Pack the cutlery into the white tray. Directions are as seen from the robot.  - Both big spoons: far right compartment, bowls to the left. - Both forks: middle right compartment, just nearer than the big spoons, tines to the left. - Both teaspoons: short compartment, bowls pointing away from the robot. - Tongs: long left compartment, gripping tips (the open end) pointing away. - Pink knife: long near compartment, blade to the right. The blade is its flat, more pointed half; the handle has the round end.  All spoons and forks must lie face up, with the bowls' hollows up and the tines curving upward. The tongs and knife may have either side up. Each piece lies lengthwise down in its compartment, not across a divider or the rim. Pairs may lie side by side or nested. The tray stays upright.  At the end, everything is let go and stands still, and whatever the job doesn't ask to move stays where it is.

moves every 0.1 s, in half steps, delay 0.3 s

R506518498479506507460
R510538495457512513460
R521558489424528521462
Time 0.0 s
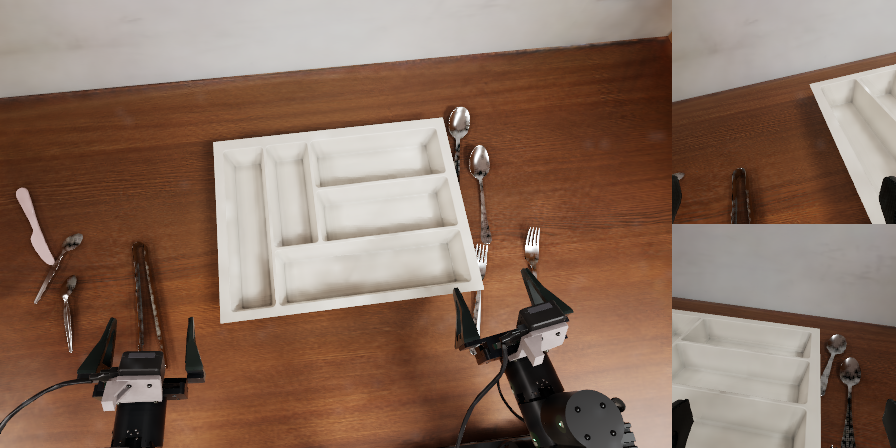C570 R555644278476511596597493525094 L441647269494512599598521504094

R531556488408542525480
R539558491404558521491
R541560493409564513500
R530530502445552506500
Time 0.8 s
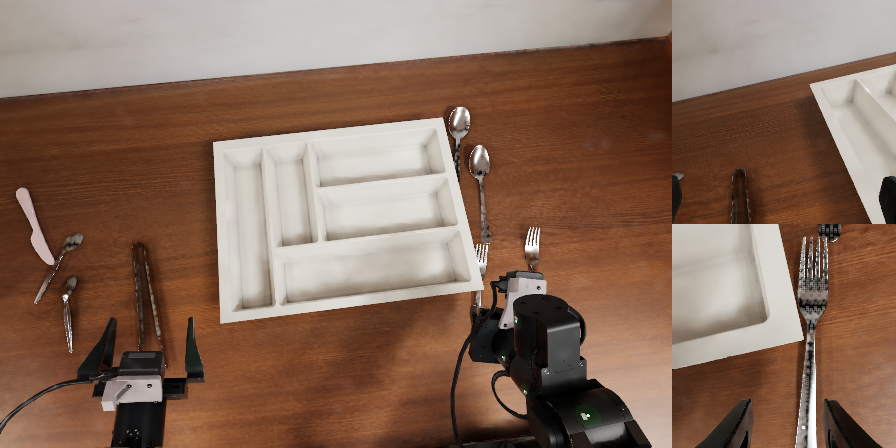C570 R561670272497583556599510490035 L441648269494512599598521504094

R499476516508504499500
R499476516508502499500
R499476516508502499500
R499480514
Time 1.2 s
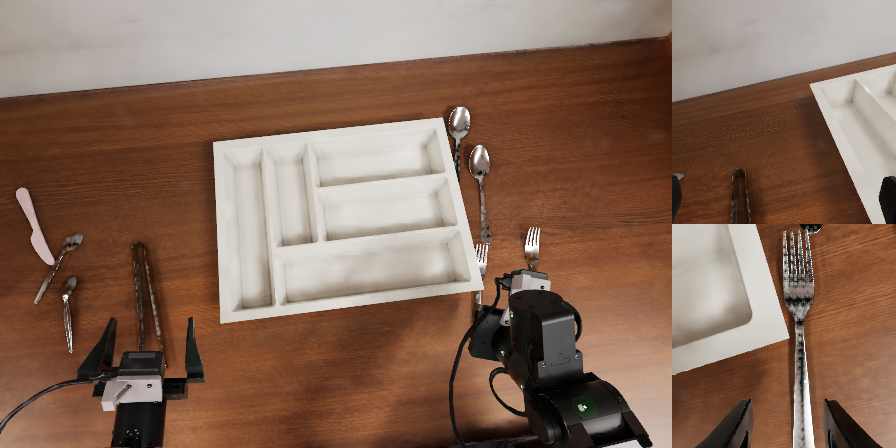C570 R562670272501585553598511482035 L441648269494512599598521504094

R499488508
R500494504
hold
hold
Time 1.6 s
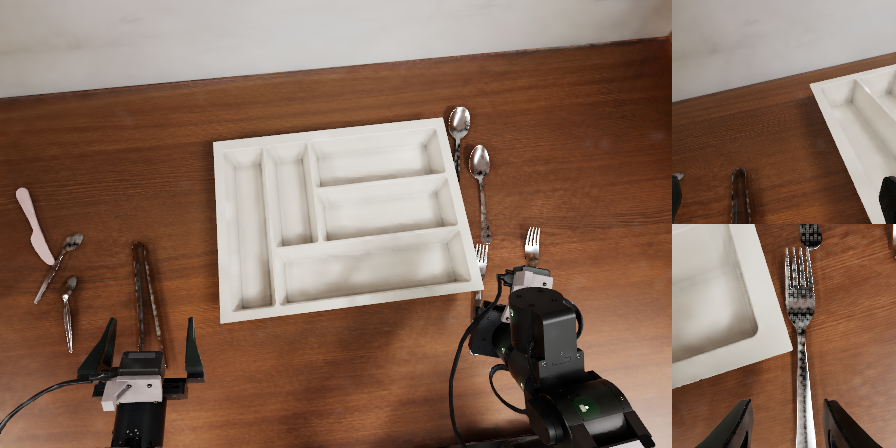C570 R562668273502583555598510481035 L441648269494512599598521504094

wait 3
R502504498498498500500
R504512496496494498500
R506540494484492495500
R507570490473490492500
R507592486463492491500
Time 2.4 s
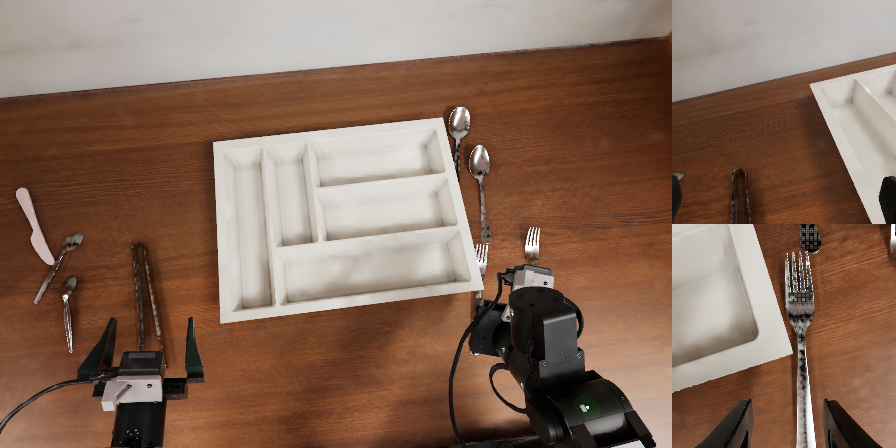C570 R562668274502583556598510481035 L441648269494512599598521504094

R505600480460494493500
R505580480470496496500
R506560478478496498500
R503542480484498501500
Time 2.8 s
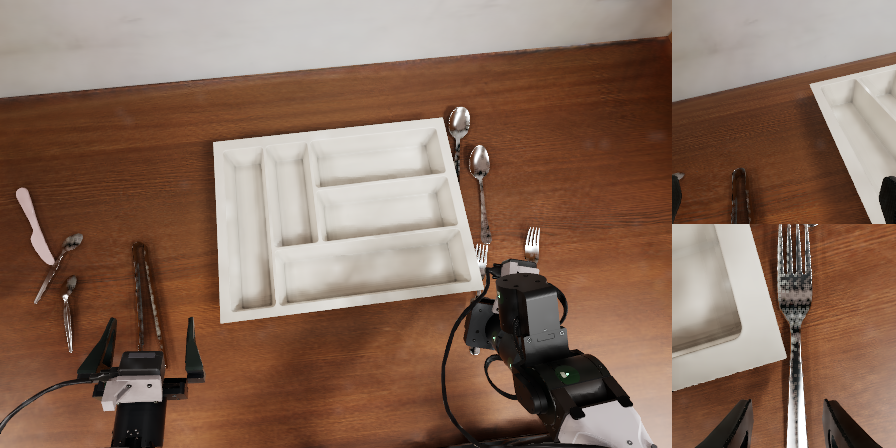C570 R563676275505589545599503483035 L441648269494512599598521504094

R504534478486498501500
R503526480490498501500
R503520484494498504500
R503518484494498504500
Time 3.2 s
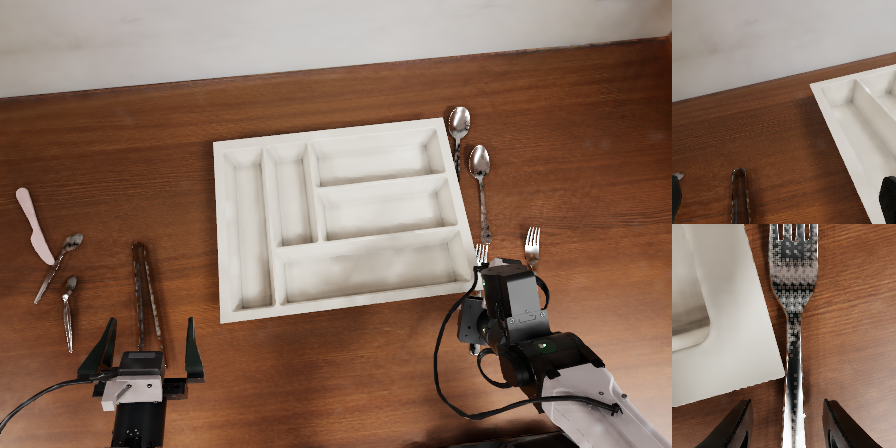C570 R563683274507593536599499484035 L441648269494512599598521504094

R503518480492498503500
R502518478492498501500
R501518480492498501500
R503518480492498501500
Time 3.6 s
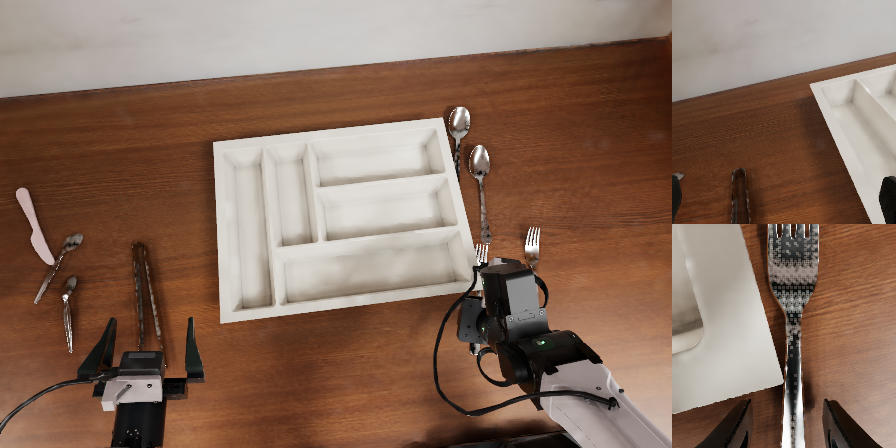C570 R563684275507593536599499484035 L441648269494512599598521504094

R503514484494500502500
R501508490
R498504496
hold
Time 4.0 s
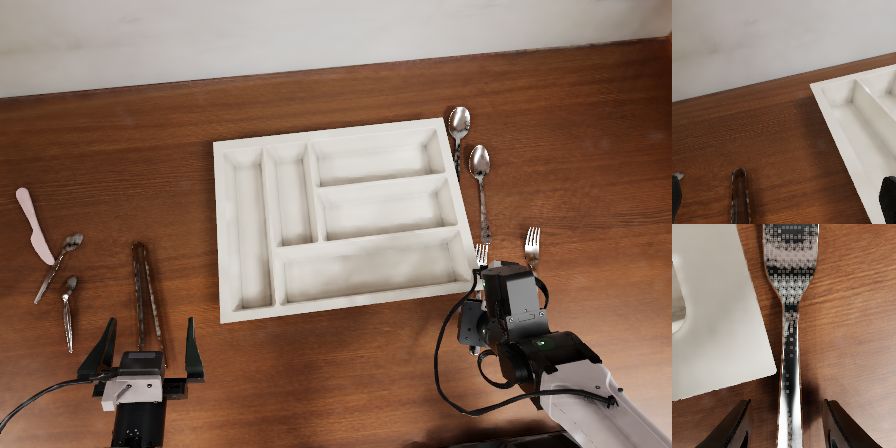C570 R563685273506594534599499484035 L441648269494512599598521504094

hold
hold
R500500500500500500464
R500500500500500500464
R500500498500500500488
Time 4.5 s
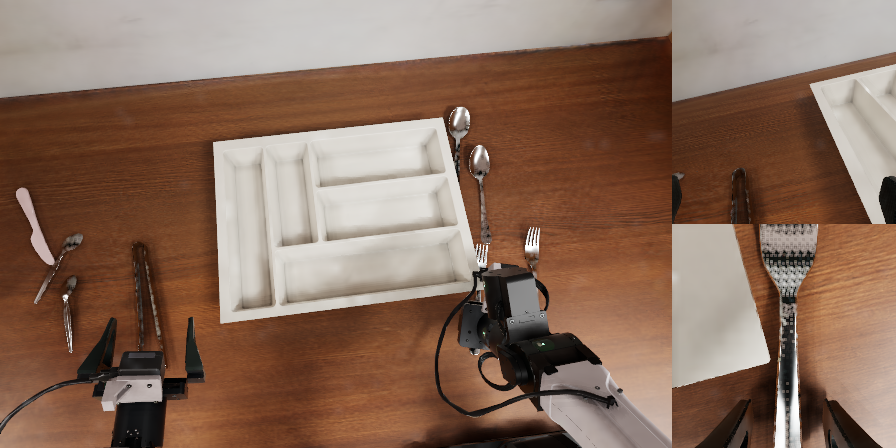C570 R563686272506594533599500485035 L441648269494512599598521504094

R502500498500500498488
R502500498500500498488
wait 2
R510492497
R516484497
R520462497
R516444503
R498392532512486501490
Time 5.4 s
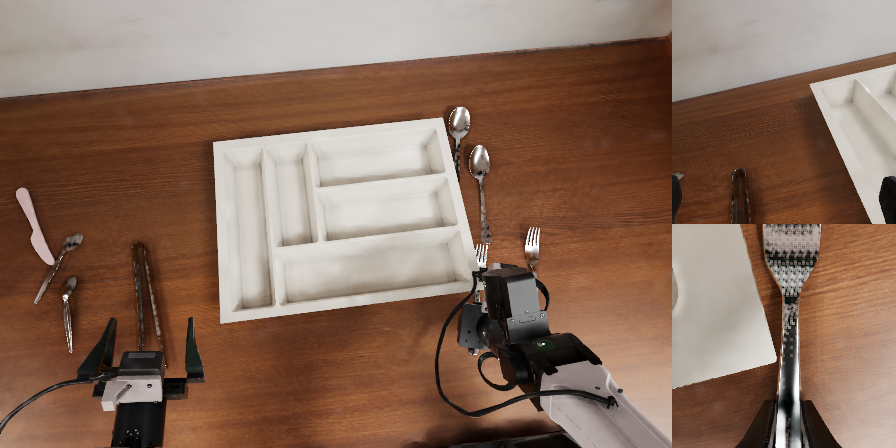C570 R563686272504594533599501485012 L441648269494512599598521504094

R481346565524472502490
R455344601524440502490
R436368614514410497490
R415424618496378494490
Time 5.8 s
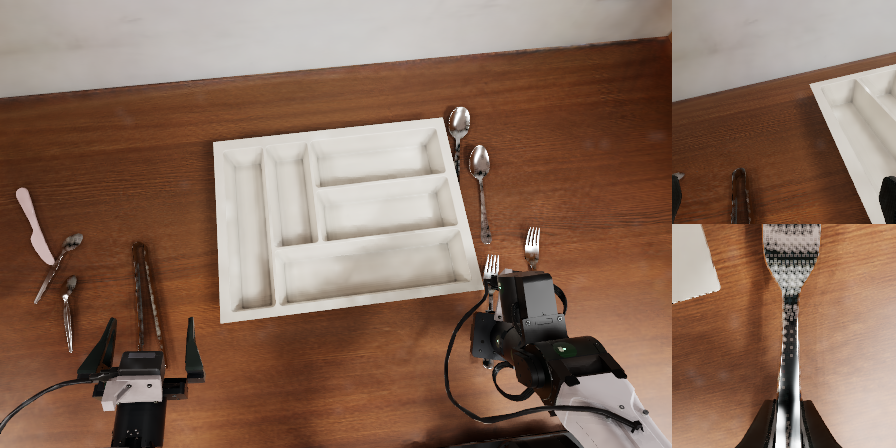C570 R566678268507596527599497487013 L441648269494512599598521504094

R399462619486356493490
R389482622488342499490
R385484624492336505490
R385488624499338518490
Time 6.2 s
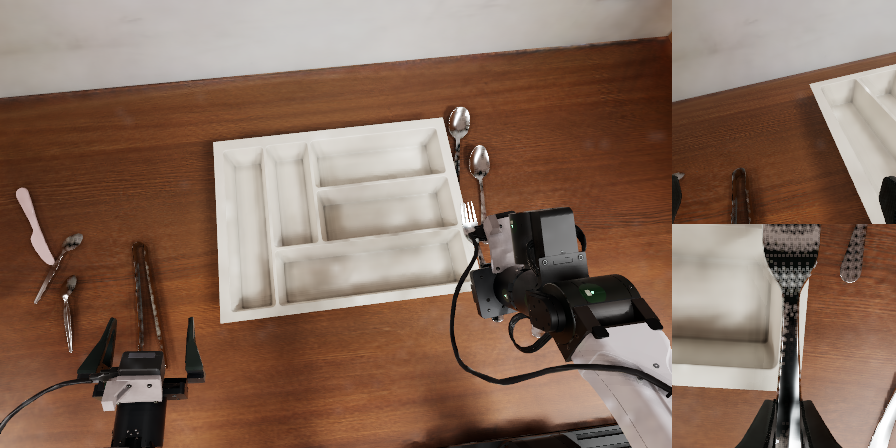C570 R559662286497596528596496527013 L441648269494512599598521504094

R383496624502340526490
R398512601502364532490
R412526580504386534490
R436518548504422528490
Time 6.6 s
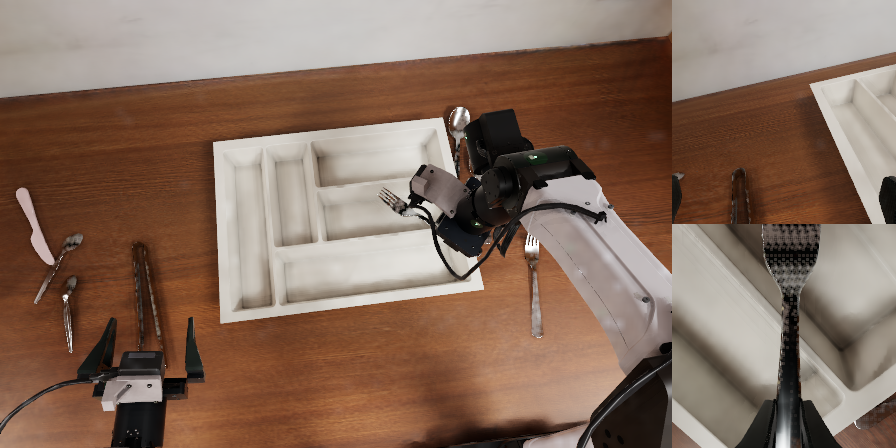C570 R545663306482598504551506586013 L441648269494512599598521504094

R454506529506450523490
R465490516507472517490
R471484512507484515490
R475486508503490510490
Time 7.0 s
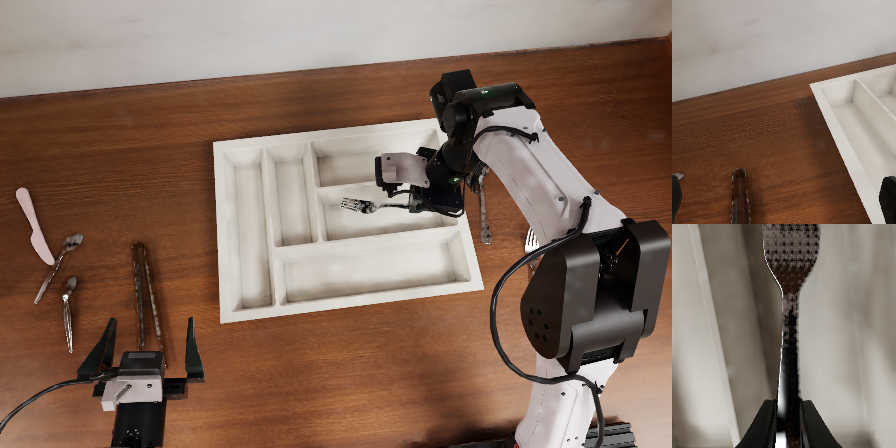C570 R536670318473595487501514599013 L441648269494512599598521504094

R478488504501494510490
R477488506501494508490
R477490506501496508490
R482492505501496508490
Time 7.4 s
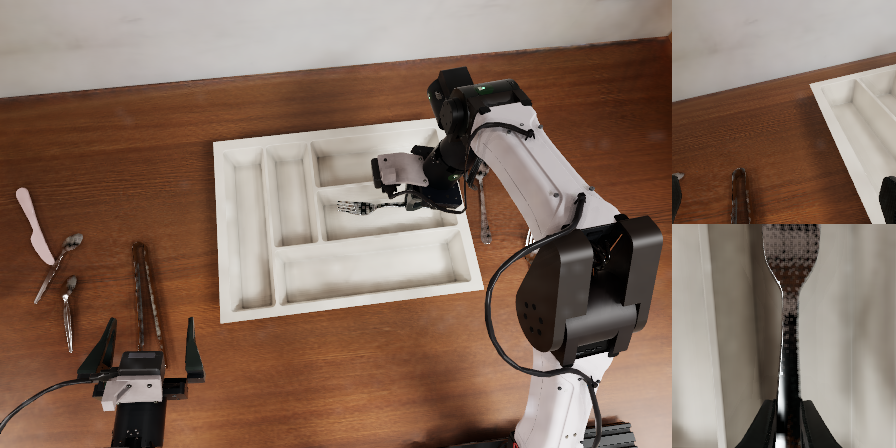C570 R535670319471595487493512599013 L441648269494512599598521504094

R488496501
R494498502
hold
hold
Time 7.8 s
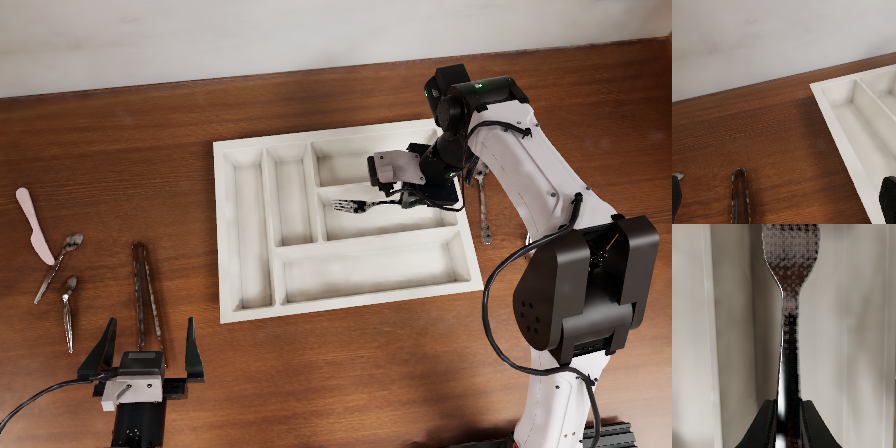C570 R533669319468594487491511599013 L441648269494512599598521504094

hold
hold
R502506498
R502510496500496498490
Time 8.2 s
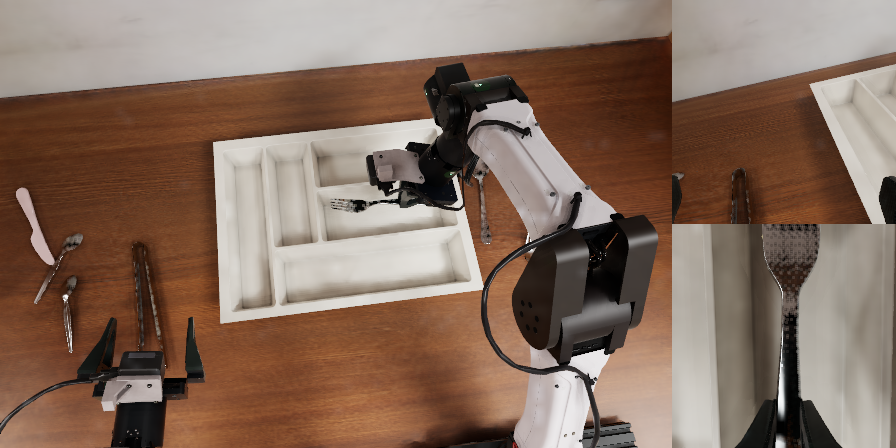C570 R532669320467593487490511599013 L441648269494512599598521504094

R503530492
R503550490500494498490
R505568484
R505574480494498498490
R505570482494500498490
R505562482
R505542484
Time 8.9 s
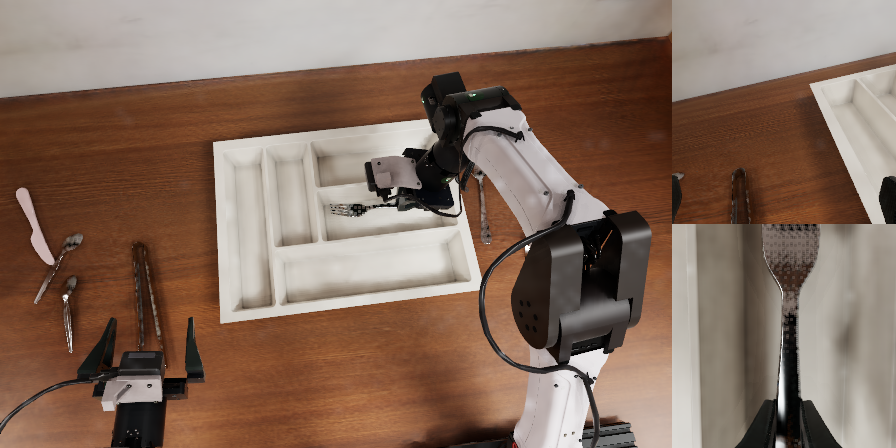C570 R532675320467593487488509599013 L441648269494512599598521504094

R505526484
R505516488
R505514490
R505514490
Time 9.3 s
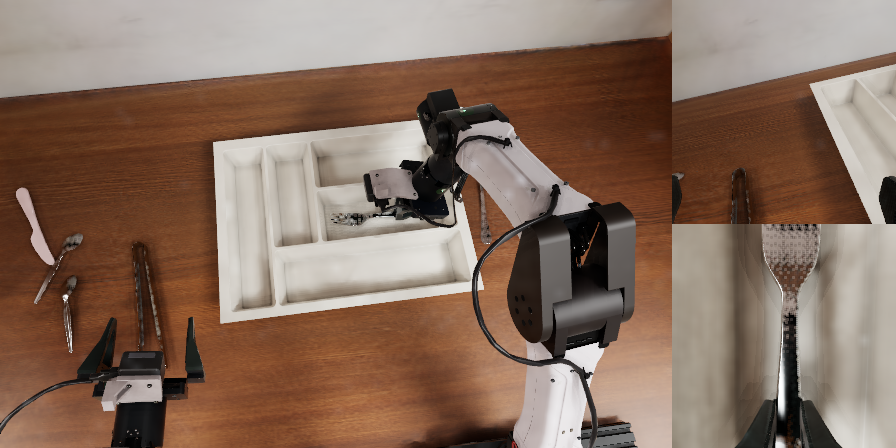C570 R532682319467593486488510599013 L441648269494512599598521504094

R505512490
R505510490
R502506496
R502502498
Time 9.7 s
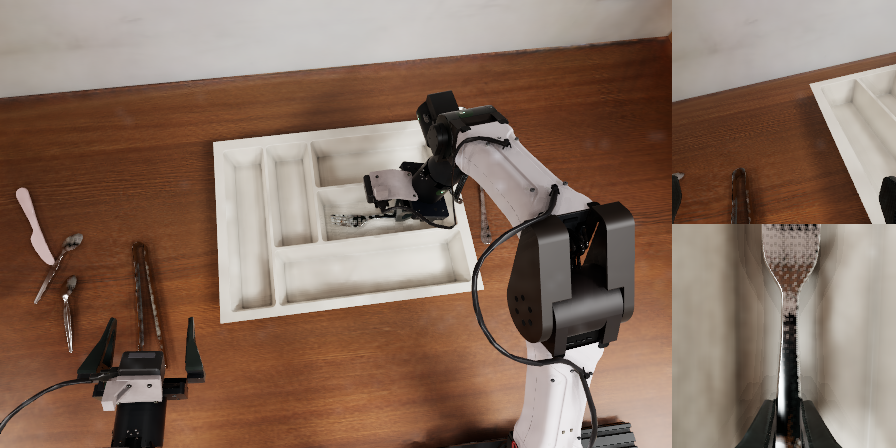C570 R532683318467593486488510599013 L441648269494512599598521504094

hold
hold
hold
hold
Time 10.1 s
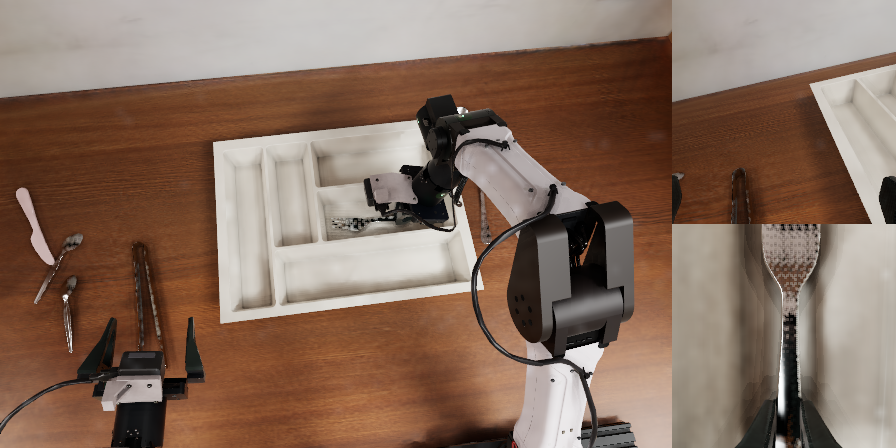C570 R532684317467593485488512599013 L441648269494512599598521504094

R502498502500500498514
R502498502500500498512
R502498502502500500509
hold
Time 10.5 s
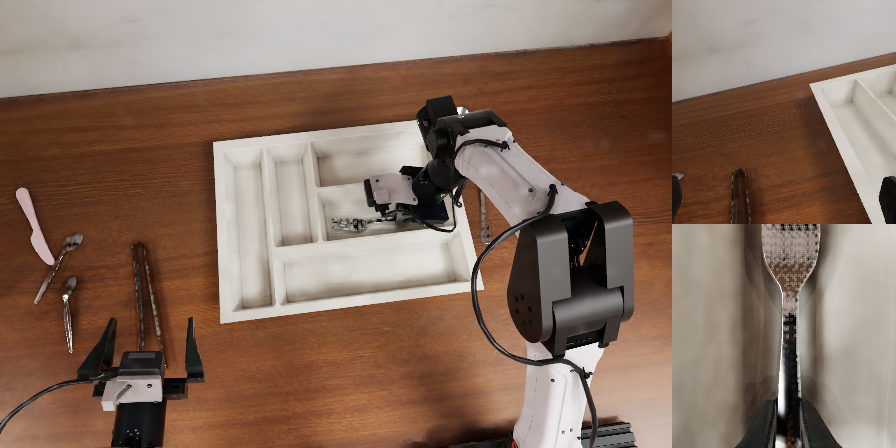C570 R532684317467593485488512599013 L441648269494512599598521504094

hold
hold
hold
hold
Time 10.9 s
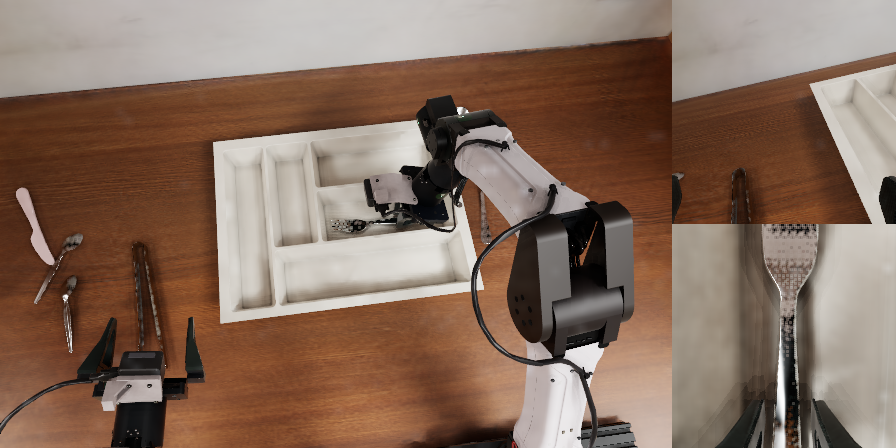C570 R532684317467593485488512599024 L441648269494512599598521504094

R499482516504500500500
R496468532508500501500
R499432544508506499500
R505406548506514496500
R533404544501544490500
R559412542495572484500
R592442533490608475510
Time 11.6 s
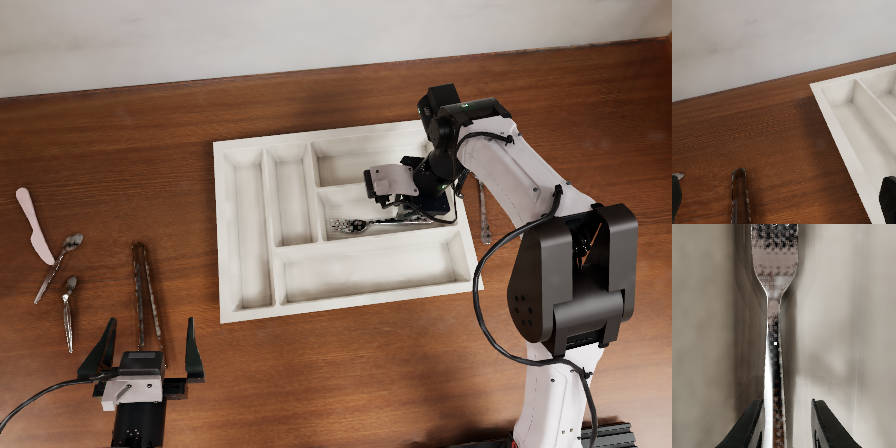C570 R532678320468594487489510599024 L441648269494512599598521504094

R618456537494636471510
R628466529496654472505
R631472519496662474500
R627482515498662478500
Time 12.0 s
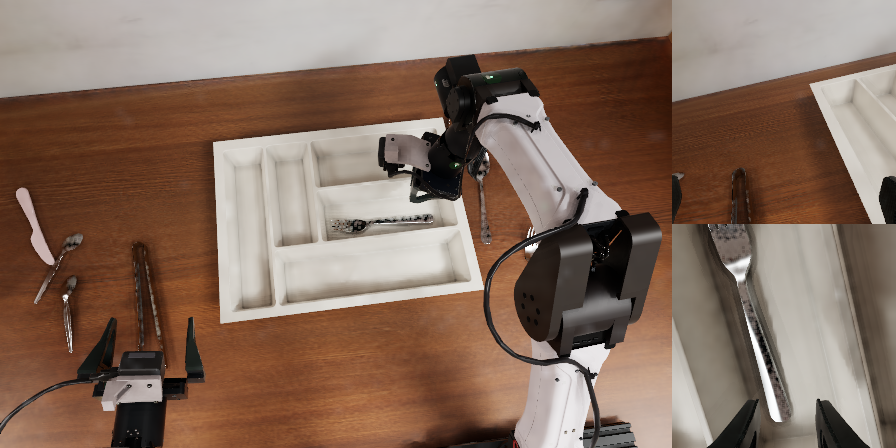C570 R537669324472596490514514598028 L441648269494512599598521504094

R625488515499662480500
R606496510499638484500
R586502506501612488500
R556496504503574492500
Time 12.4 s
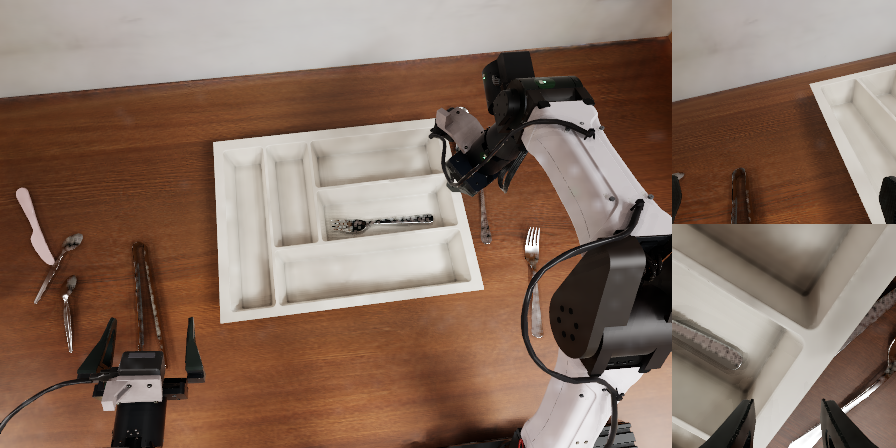C570 R558668328488599506585507553033 L441648269494512599598521504094

R534492502502546494500
R522486504504526494500
R516486505504514496500
R514486503504510496500
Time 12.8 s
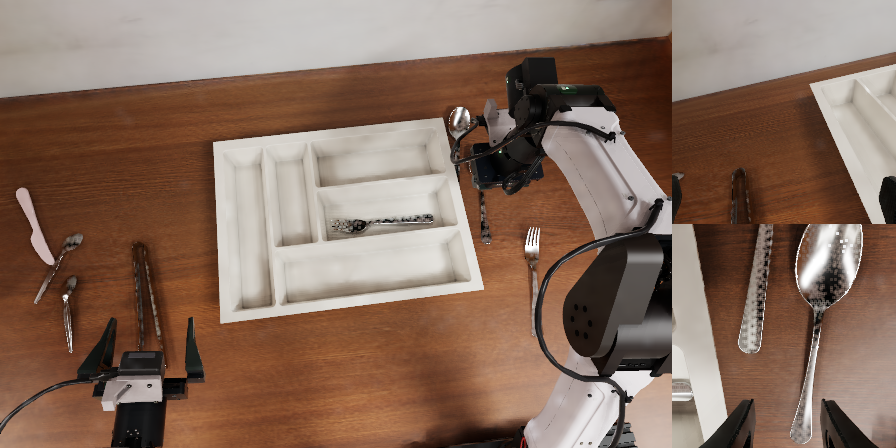C570 R568670328497600508600502505033 L441648269494512599598521504094

R514486505504506498500
R512486505504504498500
R510486505
R506486504
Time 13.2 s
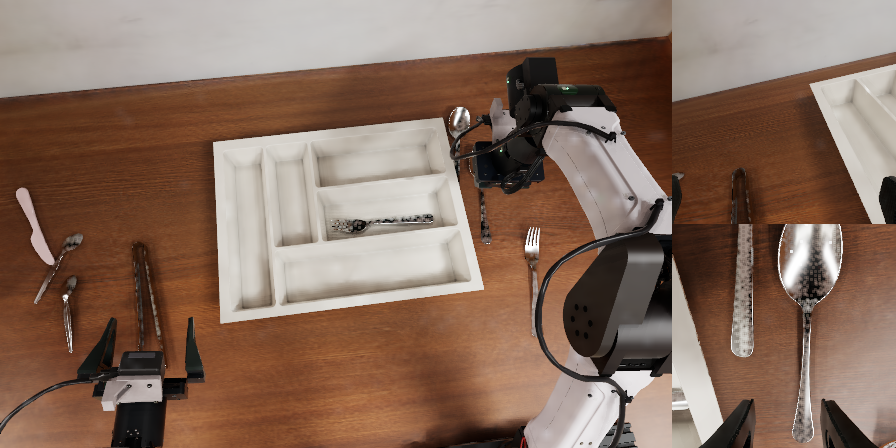C570 R569670328499600508600501498033 L441648269494512599598521504094

R502488504
R500492504
R500496502
hold
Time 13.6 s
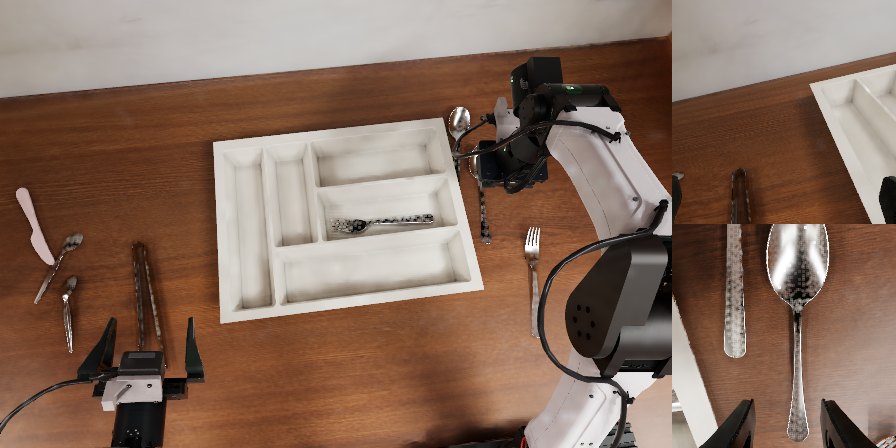C570 R570669328500600508600500496033 L441648269494512599598521504094

hold
R504506500
R508514499498498500500
R510544495492496499500
R509574491486496499500
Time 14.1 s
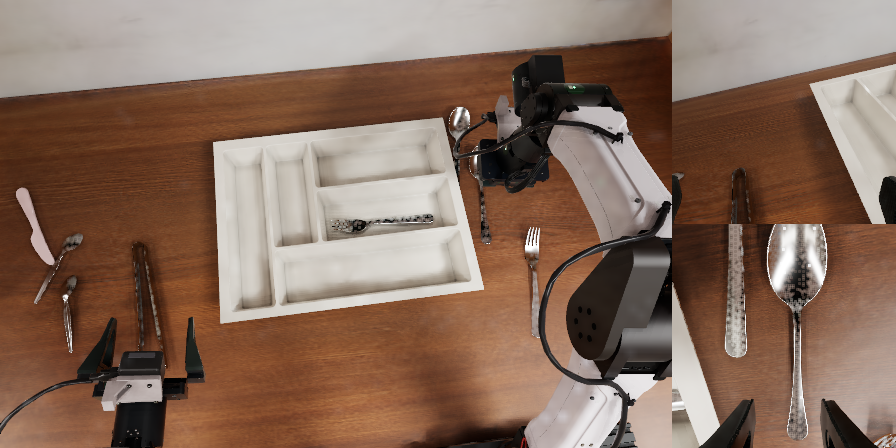C570 R571669328500600509600500496033 L441648269494512599598521504094

R505600486480494501500
R502622478472496500500
R500616474472496500500
R498596476476496500500
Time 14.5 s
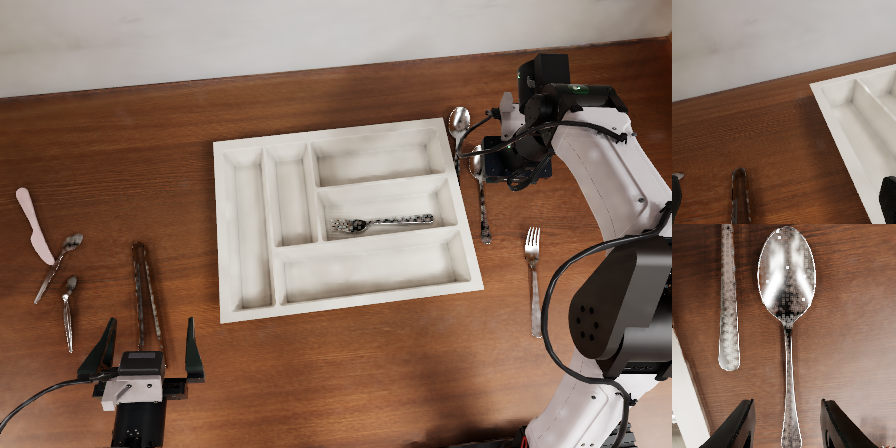C570 R572670331500599512600500496033 L441648269494512599598521504094

R499568480482496501500
R499556484486496501500
R499550484488496501500
R499548484488496501500
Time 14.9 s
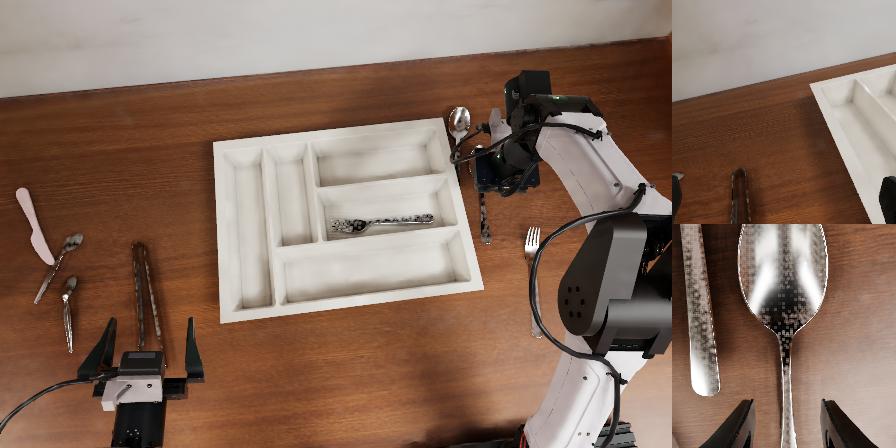C570 R572680330500600505600500496033 L441648269494512599598521504094

R497548482486496501500
R497548480486498501500
R497548480486498501500
R497540482488498501500
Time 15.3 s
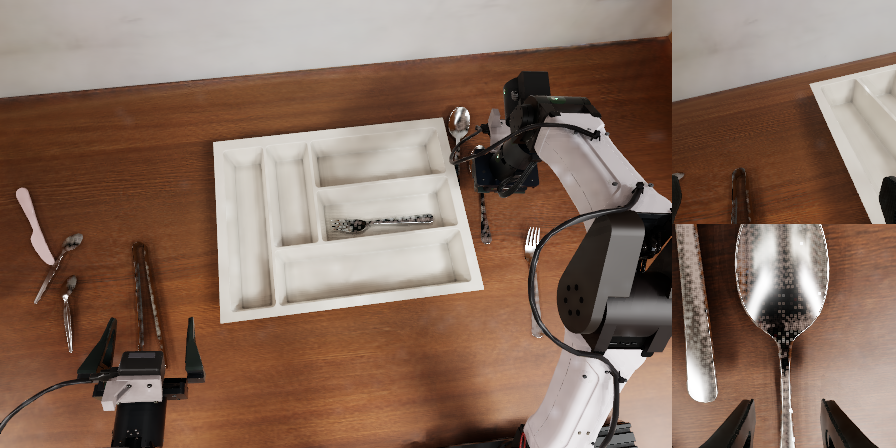C570 R573681330500600505600500496033 L441648269494512599598521504094

R497524488492498501500
R498510494
R498504498
R498504498
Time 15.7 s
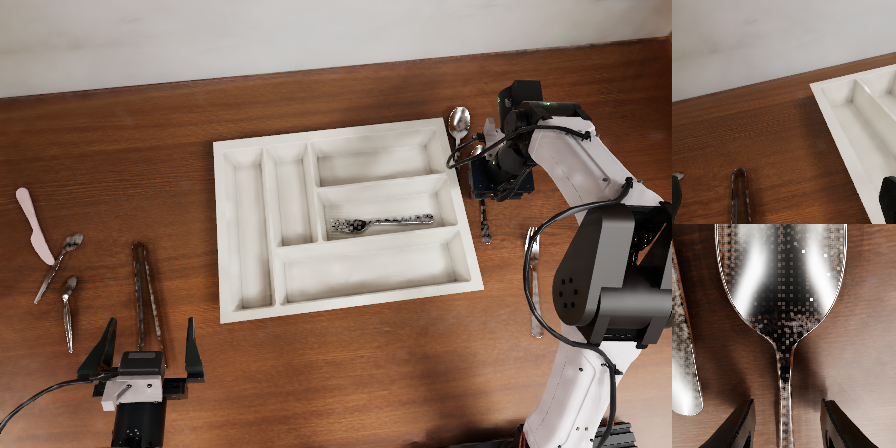C570 R573686328500600500600500497033 L441648269494512599598521504094

R498504498
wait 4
R500502498500500500466
R500502498500500500466
R502502498498500498489
R504502498498500496494
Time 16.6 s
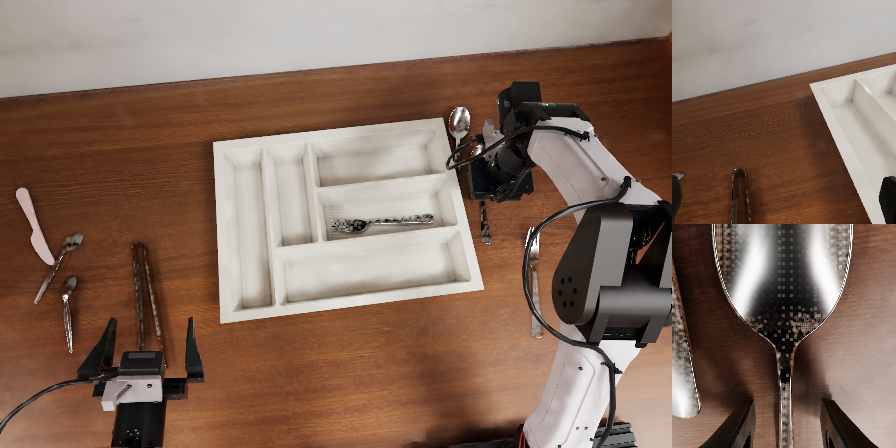C570 R572686328499600500600501497022 L441648269494512599598521504094

R504502498500500498494
R504502500500500496494
R504502498
R504502498
R504486506502500496494
R503468512506500496494
R497424516508492497494
R485380517510484497494
R449354534520452497494
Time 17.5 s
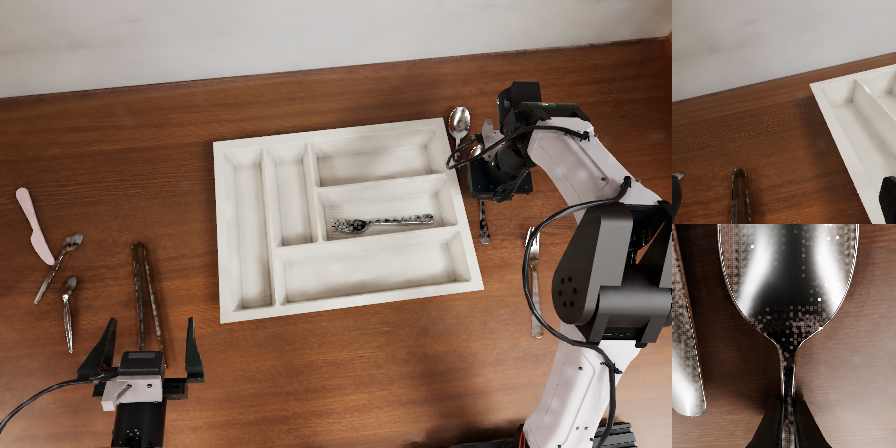C570 R572686328499600499600501498007 L441648269494512599598521504094

R416342548530422498494
R372370557536384499494
R347398561538358497494
R341424557536346495494
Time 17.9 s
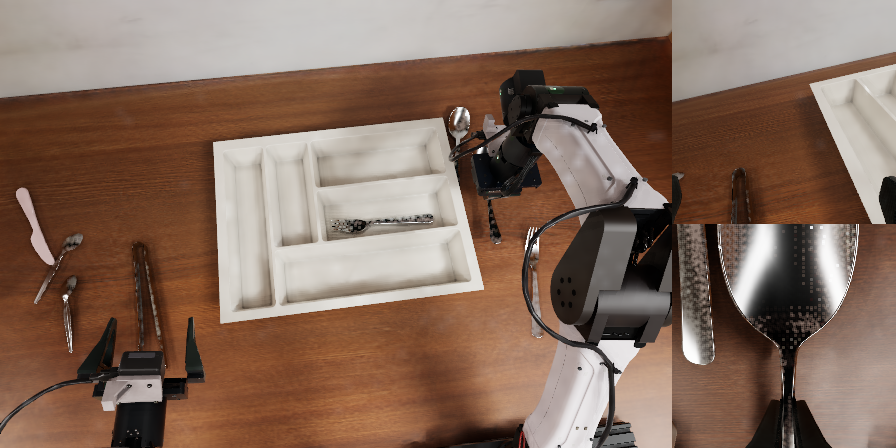C570 R572680326501600493600499504007 L441648269494512599598521504094

R341436559535340490494
R351452557531346488494
R358474554527350486494
R389496538517380487494
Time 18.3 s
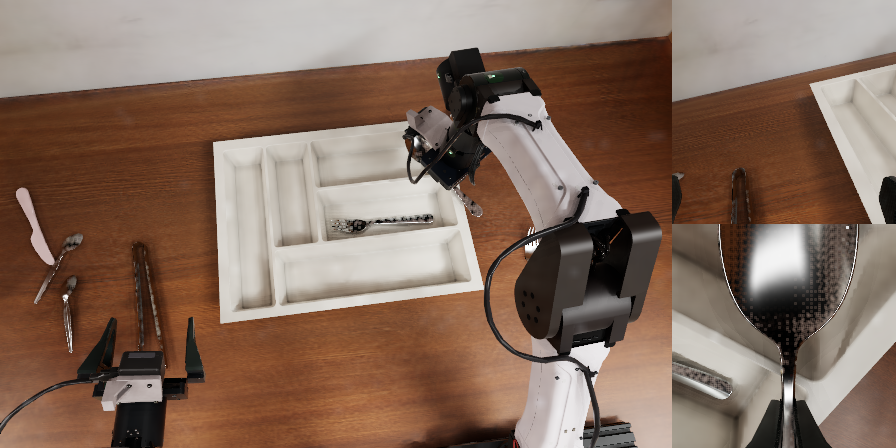C570 R548670333503600506571494570007 L441648269494512599598521504094

R416498528513406489494
R450482522512442497494
R468466520512468501494
R477458518514484505494
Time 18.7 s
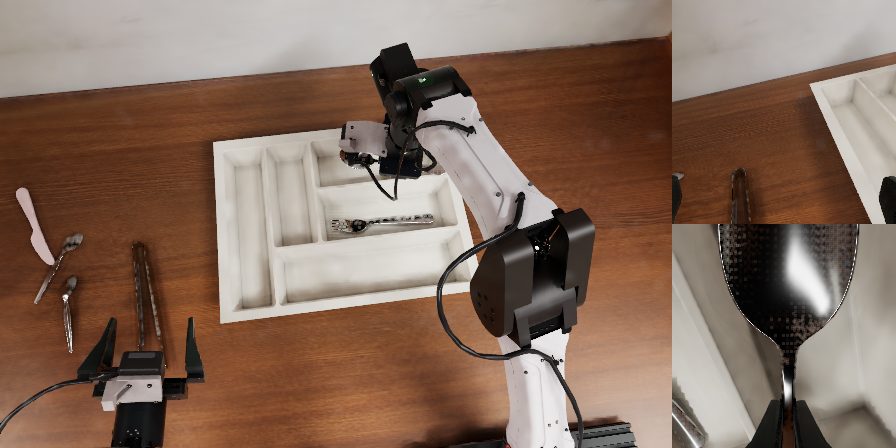C570 R528672339500599515509485598007 L441648269494512599598521504094

R479458517512490507494
R479462513510494507494
R477462512512496507494
R481466509510498507494
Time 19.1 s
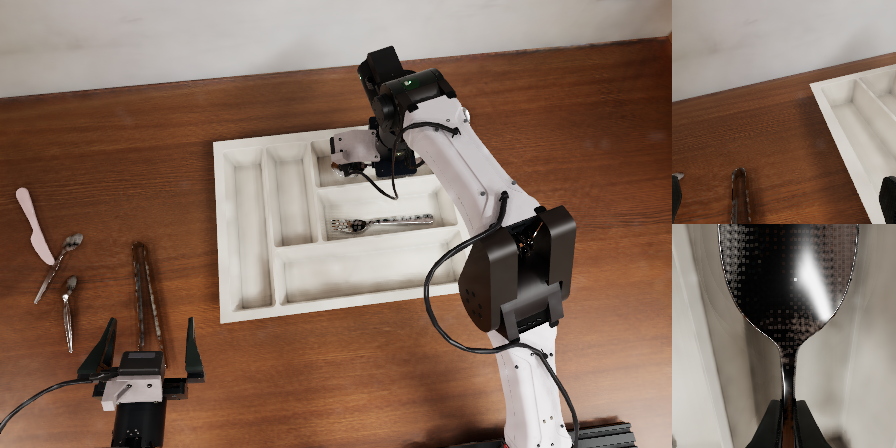C570 R526674340501599516491484598007 L441648269494512599598521504094

R486472505508498505494
R490474505506500504494
R494474506506500504494
R496476506506500504494
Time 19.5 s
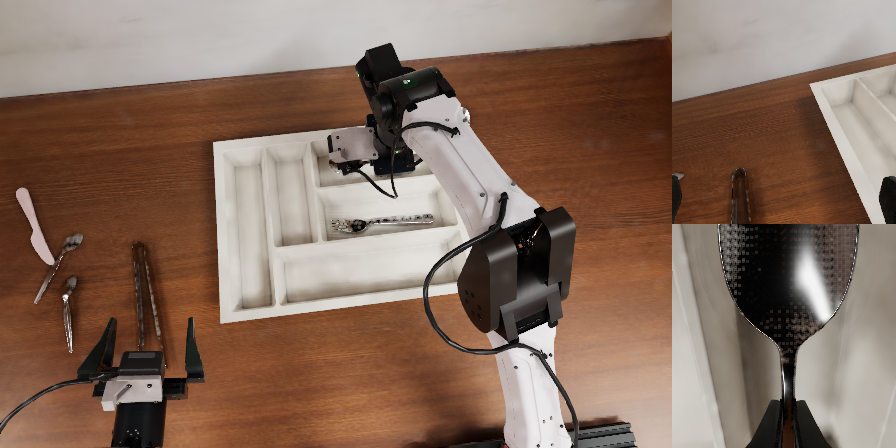C570 R525673341500598518489483598007 L441648269494512599598521504094

R496480502
R496482502
R498486500
R498494500
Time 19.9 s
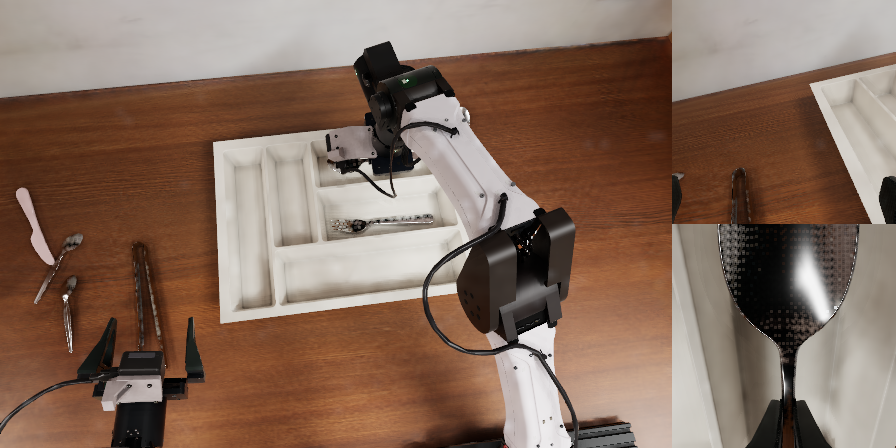C570 R524672341499598519489481598007 L441648269494512599598521504094

hold
R498504498
hold
R500504498
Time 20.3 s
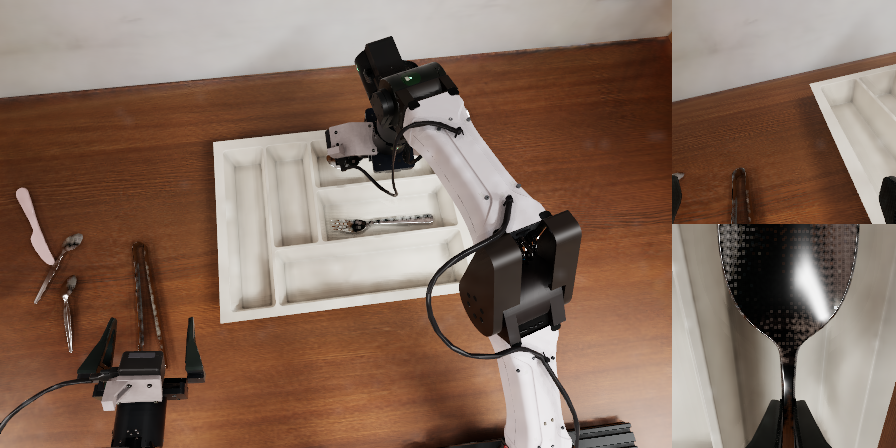C570 R524669341498598521489479597007 L441648269494512599598521504094

R500504498
R500504498
R502504498
R502504498
R502504498
R502510500
R500516504
R502536506
R501558508
R504580504494500498494
R506594498490500495494
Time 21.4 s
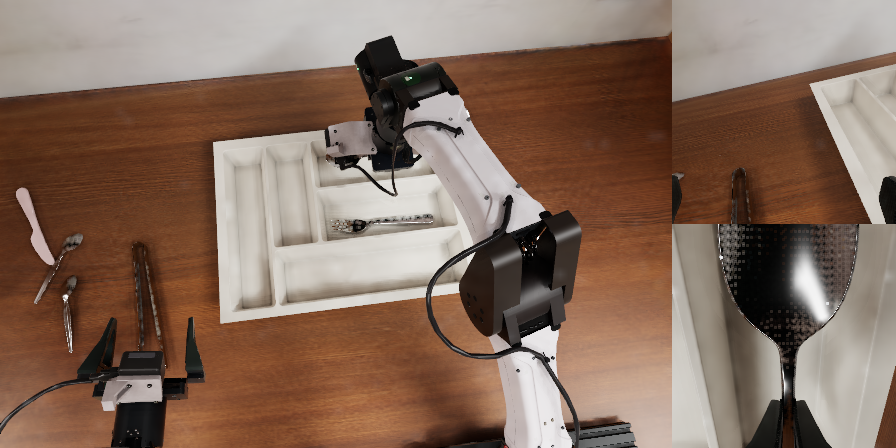C570 R523669342497597522489478597007 L441648269494512599598521504094

R508594497488500495494
R509598493484500493494
R511588487484500493494
R511576487486500495494
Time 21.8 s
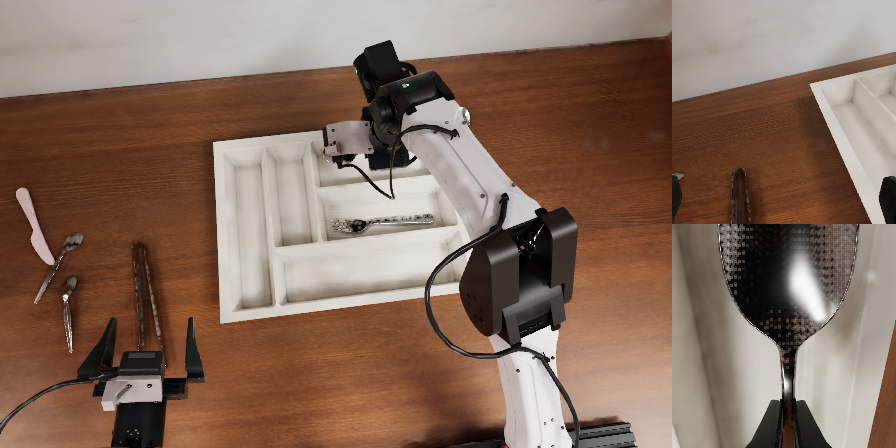C570 R522672345495596527490473596007 L441648269494512599598521504094

R511560489488500495494
R511554489488500495494
R511554489488500495494
R511554489488500495494
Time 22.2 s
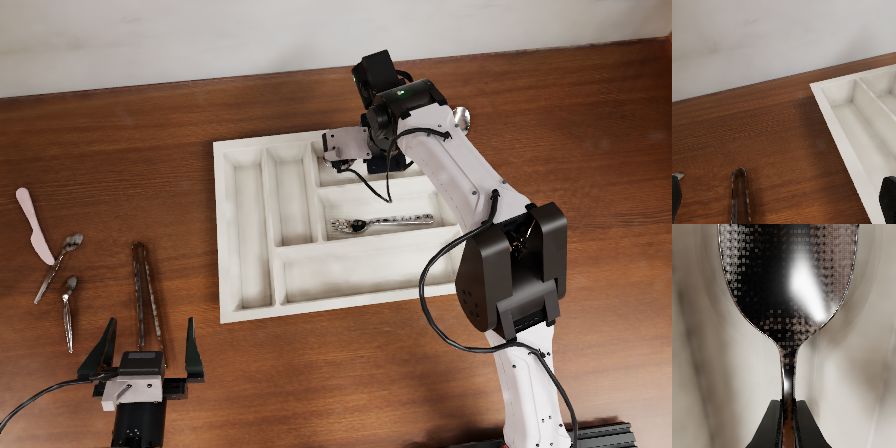C570 R522677346496597525490474596007 L441648269494512599598521504094

R511548489488500495494
R509534493492500495494
R504514496
hold
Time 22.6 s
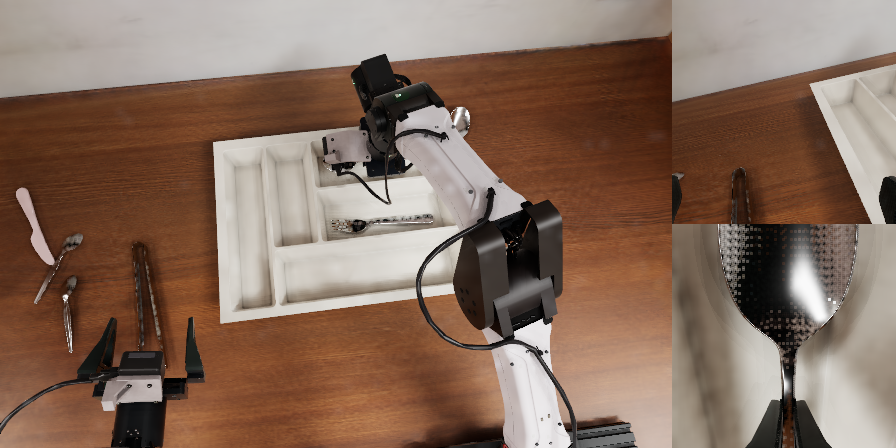C570 R522681345497597523489477597007 L441648269494512599598521504094

R504496500
R502498500
hold
hold
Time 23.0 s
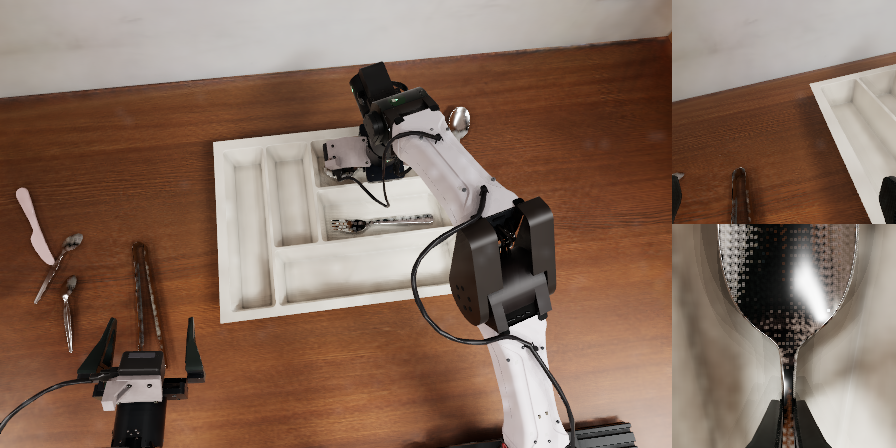C570 R522684344498598521489479597007 L441648269494512599598521504094

R502496502
R502496502
R502496502
R502496502
hold
R500496502500500500514
R500498502500500500512
R500496504502500500508
R500496506
R500496502
R500496502
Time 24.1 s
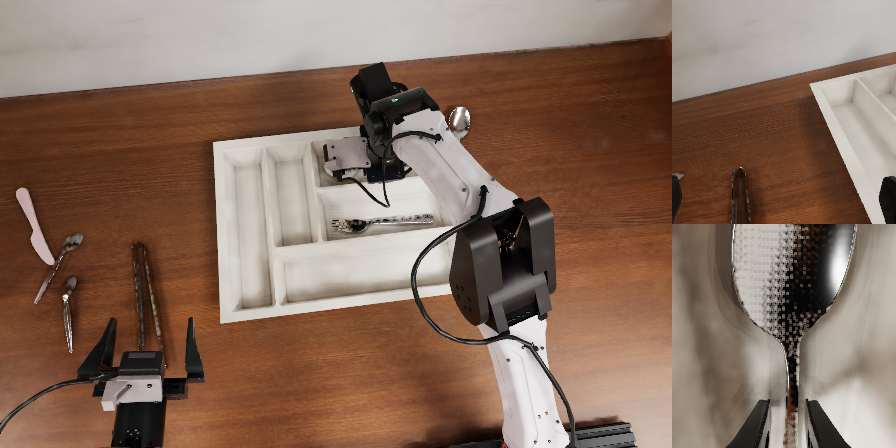C570 R522684344498598520489480597018 L441648269494512599598521504094

R498498502
R500496502
R495478510506500502500
R493460518508500505500
R501432516508506507500
R509414509504514506500
R538418503497542514500
R561418510498570524500
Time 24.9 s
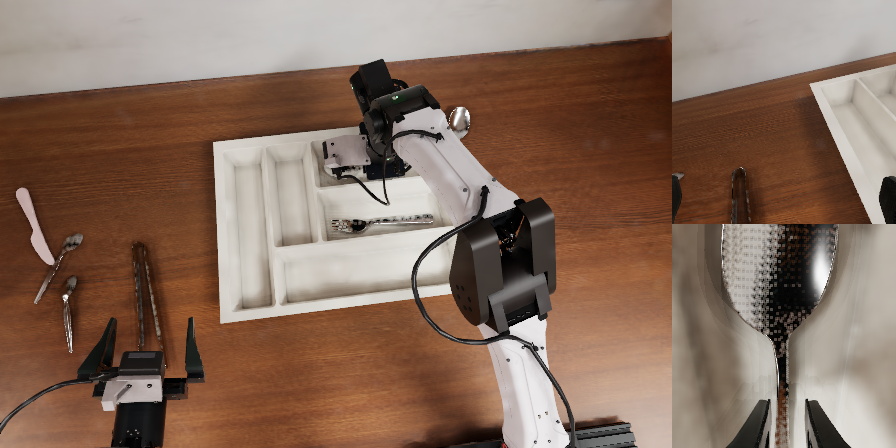C570 R522682345497598521489478597018 L441648269494512599598521504094

R593438521497608538500
R606448528499632548500
R610452526496648554500
R607464522494654558500
